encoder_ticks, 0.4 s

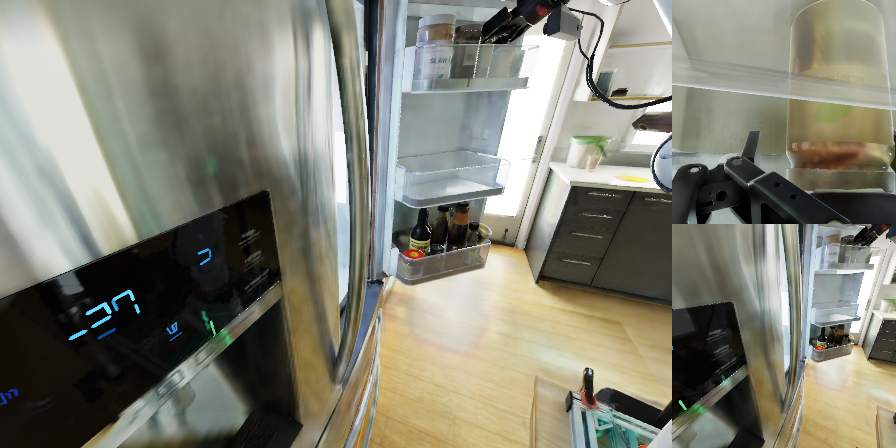R joints -31 7 -28 -54 36 107 -34, 483 -454 702, 78 -27 -56, 32 95 0, 88. Camera 322 455 607, 52 -74 -43, -82 -57 -3
1700,2122,1734,1428,2459,3269,1659,88

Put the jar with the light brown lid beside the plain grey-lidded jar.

1700,2119,1733,1430,2461,3270,1661,87
